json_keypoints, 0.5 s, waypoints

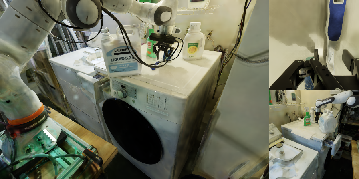R 724 -235 101, 0 14 -99, -6 99 14, 48. Camera -62 -591 413, 67 52 -53, 57 -82 -8
{"arm": {"points": [723.4, -252.0, 220.0, 726.0, -269.1, 96.5, 722.0, -201.6, 105.9]}}

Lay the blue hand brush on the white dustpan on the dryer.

{"arm": {"points": [719.3, -247.3, 203.7, 719.9, -241.3, 83.3, 718.9, -218.9, 86.5]}}
